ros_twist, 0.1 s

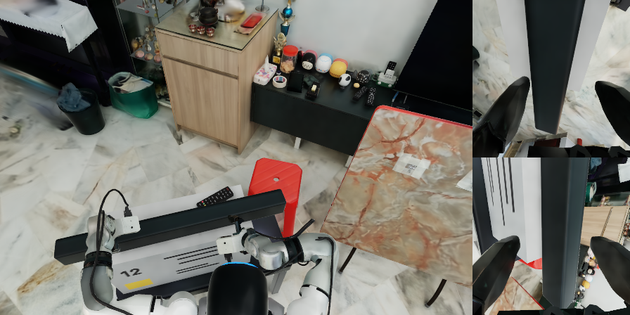R 285 39 490, 56 44 -70, 67 25 70, 76. L 232 412 495, 25 15 -96, -89 -36 -29, 75. Camera -144 6 1383, 63 4 -77, 8 -100 1

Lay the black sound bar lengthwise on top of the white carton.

right_twist: {linear: {x: 0.000, y: 0.000, z: 0.000}, angular: {x: 0.00, y: 0.00, z: 0.00}}
right_gripper: {position: 0.076}
left_twist: {linear: {x: 0.001, y: 0.007, z: 0.001}, angular: {x: 0.00, y: 0.00, z: 0.00}}
left_gripper: {position: 0.076}
